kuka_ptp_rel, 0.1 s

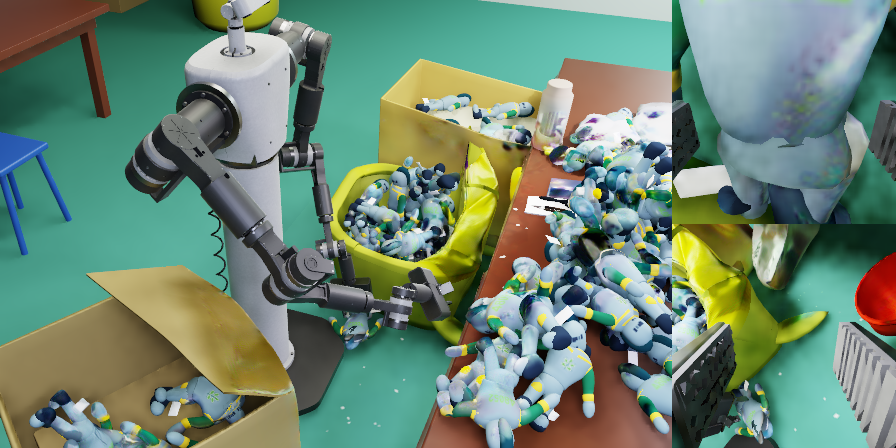R joints -41 80 9 -45 122 29 -39, 599 -19 490, 24 77 -59, 60 -59 -53, 46. L joints -78 -92 133 -44 31 32 14, 250 268 79, 19 -2 -98, -97 -15 -19, 80. Camera 824 -1538 1767, -28 78 -56, 94 34 0

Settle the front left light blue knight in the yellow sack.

R: GRIP(44.0)
L: PTP_REL {A1 -0.09, A2 -0.01, A3 -0.05, A4 0.22, A5 0.01, A6 -0.16, A7 -0.01}
L: GRIP(80.0)
